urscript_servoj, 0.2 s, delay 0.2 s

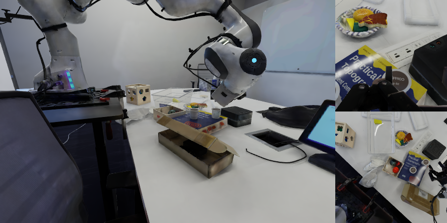R joints -40 68 1 -70 63 107 40, 648 -268 150, 45 74 -49, 86 -51 2, 64. Camera 143 -812 315, 36 88 -31, 93 -38 0
servoj([-0.7014, 1.1819, 0.0093, -1.2296, 1.0984, 1.8614, 0.7056])
rq_move(70)

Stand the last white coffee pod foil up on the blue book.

servoj([-0.6962, 1.0938, -0.0023, -1.3410, 1.0822, 1.8544, 0.7171])
rq_move(69)
